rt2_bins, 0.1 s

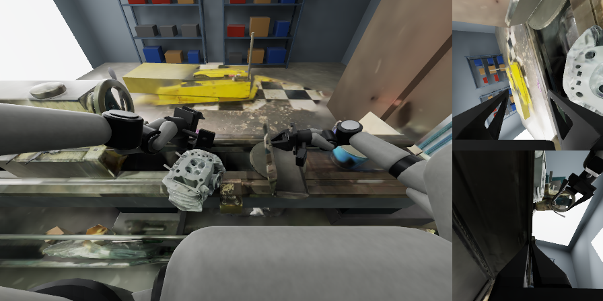R 475 -98 136, 12 94 -31, 3 31 95, 4. L 467 151 206, 71 -41 -57, -49 29 -82, 70. Base. Camera 64 59 518, 70 0 -72, 0 -100 0

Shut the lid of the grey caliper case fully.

0 130 125 129 141 125 123 255 128 128 128 128 128 128 55 128 128 128
